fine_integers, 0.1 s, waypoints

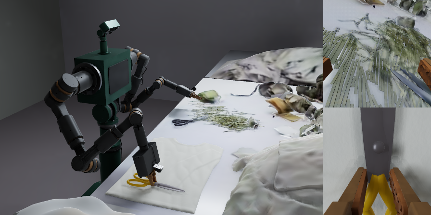R 482 -505 30, 26 -1 -97, -3 -100 0, 18. L 435 435 92, 94 3 -35, 13 -95 27, 72. Camera 947 -1675 815, -32 88 -34, 94 34 0
48241,-50452,2983,31083,-497,4097,1809,43509,43478,9223,24319,3937,16950,7200

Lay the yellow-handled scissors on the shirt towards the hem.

48203,-50473,2478,31048,-581,4071,0,43477,43438,9185,24377,3865,16933,7200
